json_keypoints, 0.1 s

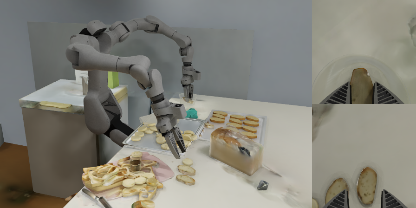R 629 -452 129, 40 0 -92, -15 -99 -7, 46. L 419 475 36, 8 -3 -100, -34 -94 0, 31. Camera 972 -1659 803, -33 88 -34, 94 35 0
{"right": {"points": [581.4, -452.6, 239.4, 634.3, -419.7, 131.7, 624.3, -485.0, 127.2]}, "left": {"points": [409.2, 478.4, 155.3, 410.4, 451.1, 35.7, 427.7, 499.1, 35.8]}}

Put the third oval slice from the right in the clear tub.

{"right": {"points": [581.3, -452.7, 239.3, 634.4, -418.7, 131.6, 624.0, -486.0, 126.9]}, "left": {"points": [408.1, 478.4, 153.2, 409.2, 450.5, 33.7, 426.3, 498.7, 33.6]}}
